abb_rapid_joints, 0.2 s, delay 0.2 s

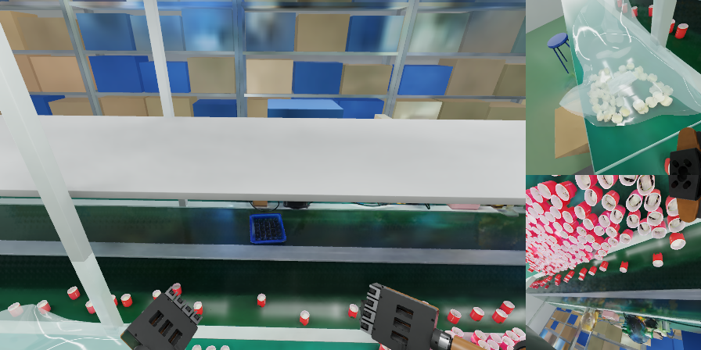R joints 87 -69 66 91 -133 -2 -79, 529 -353 138, 44 -49 -75, -88 -38 -26, 47, tips -97 -76 147, -99 -120 154, -78 -141 150, -37 -90 43, -19 -109 35. L joints -76 -89 -48 103 -101 51 -46, 467 246 130, -1 40 -92, 96 25 10, 47, tips -97 75 148, -101 124 155, -76 140 150, -37 91 43, -18 109 34. Torso joints 615. Base. Camera 90 3 837, 89 0 -45, 0 -100 1
T_ROB_R: MoveAbsJ [87.0,-69.0,65.6,90.9,-133.3,-2.5,-79.2], vmax, fine, tool0;
T_ROB_R: g_MoveTo 46.6;
T_ROB_R: Set_thumb [-96.8,-75.6,147.5];
T_ROB_R: Set_index [-98.9,-119.9,153.9];
T_ROB_R: Set_middle [-77.8,-140.6,150.3];
T_ROB_R: Set_ring [-36.8,-90.0,43.2];
T_ROB_R: Set_little [-18.7,-108.9,35.1];
T_ROB_L: MoveAbsJ [-76.1,-89.0,-47.6,103.4,-100.5,50.9,-46.3], vmax, fine, tool0;
T_ROB_L: g_MoveTo 46.8;
T_ROB_L: Set_thumb [-96.8,75.0,148.3];
T_ROB_L: Set_index [-101.1,123.6,154.6];
T_ROB_L: Set_middle [-76.5,139.5,149.8];
T_ROB_L: Set_ring [-37.0,90.6,42.6];
T_ROB_L: Set_little [-18.4,109.1,34.3];
Set_torso [614.6];
Set_base [0.0,0.0,0.0];

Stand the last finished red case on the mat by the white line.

Stop;
